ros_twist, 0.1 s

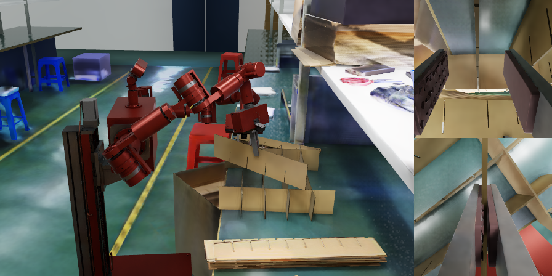R 524 -237 216, 18 -18 -97, -72 -69 0, 2. L 508 -24 137, -10 -73 -68, 99 -15 1, 39. Base. Head 0 35. Camera 247 -1725 821, 6 94 -34, 100 -6 0

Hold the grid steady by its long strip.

right_twist: {linear: {x: 0.102, y: -0.023, z: -0.004}, angular: {x: -0.01, y: -0.03, z: 0.91}}
right_gripper: {position: 0.000}
left_twist: {linear: {x: 0.032, y: 0.004, z: -0.034}, angular: {x: 0.12, y: 0.03, z: -0.05}}
left_gripper: {position: 0.040}
cmd_vel: {linear: {x: 0.000, y: 0.000}, angular: {z: 0.00}}
head: {pan: 0.00, tilt: 0.00}
